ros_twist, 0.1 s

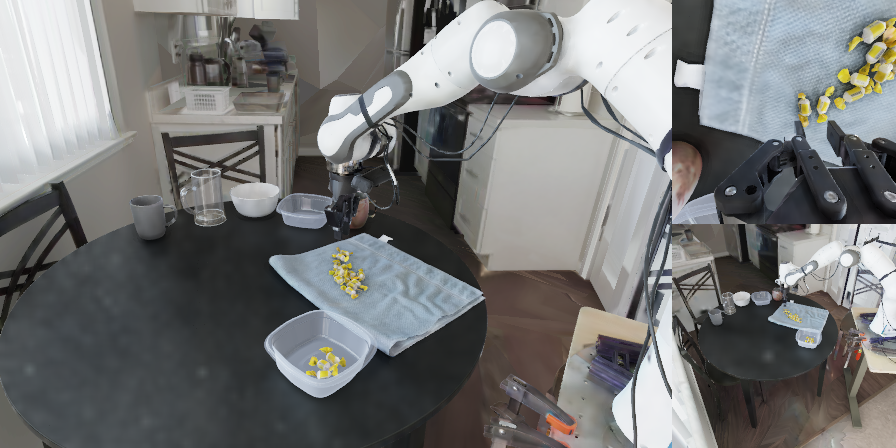R 691 -267 73, 0 2 -100, -3 100 2, 30. Camera 152 589 550, 50 -76 -41, -83 -55 2

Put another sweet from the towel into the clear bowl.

twist: {linear: {x: 0.000, y: 0.000, z: 0.000}, angular: {x: 0.00, y: 0.00, z: 0.00}}
gripper: {position: 0.030}
